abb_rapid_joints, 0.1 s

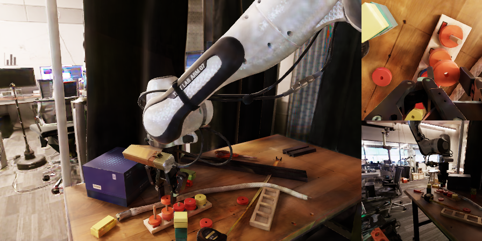R joints 18 18 -10 -114 3 133 84, 598 95 74, 0 1 -100, 98 21 0, 35. Camera 121 479 461, 71 -66 -25, -69 -73 -3
MoveAbsJ [18.1,18.5,-9.5,-114.2,3.0,132.8,84.2], vmax, fine, tool0;
g_MoveTo 35.4;

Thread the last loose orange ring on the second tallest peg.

MoveAbsJ [18.6,18.3,-9.5,-115.5,2.7,134.0,85.0], vmax, fine, tool0;
g_MoveTo 0.3;
